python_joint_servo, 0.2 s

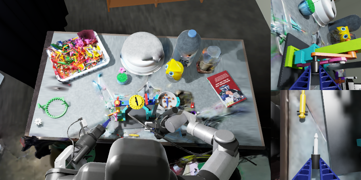R joints -57 -51 81 -85 -85 41 -141, 339 -125 41, 0 42 -91, 100 3 1, 15. L joints 11 35 -27 -101 -13 -4 -10, 365 141 129, 83 -45 -32, 6 -50 87, 16. Camera 39 -12 1326, 40 0 -91, 5 -100 2
right.servo_j([-0.994, -0.887, 1.411, -1.477, -1.484, 0.712, -2.453])
right.gripper.move(0.015)
left.servo_j([0.193, 0.615, -0.470, -1.769, -0.220, -0.078, -0.176])
left.gripper.move(0.016)

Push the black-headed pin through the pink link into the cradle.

right.servo_j([-1.000, -0.894, 1.409, -1.490, -1.483, 0.717, -2.444])
right.gripper.move(0.000)
left.gripper.move(0.007)
